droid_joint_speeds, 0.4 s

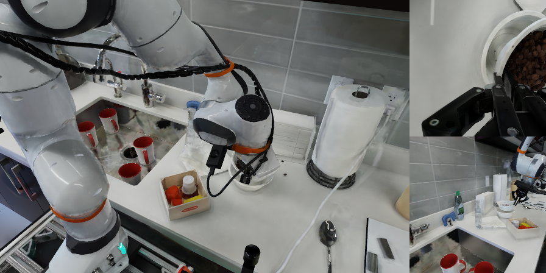R joints -20 0 -17 -152 48 160 -2, 377 -270 112, 34 7 -94, 92 15 35, 9. Camera -196 -444 733, 67 39 -63, 50 -86 0

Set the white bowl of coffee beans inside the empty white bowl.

[0.01, 0.00, 0.01, -0.03, 0.05, 0.03, -0.03, 1.00]
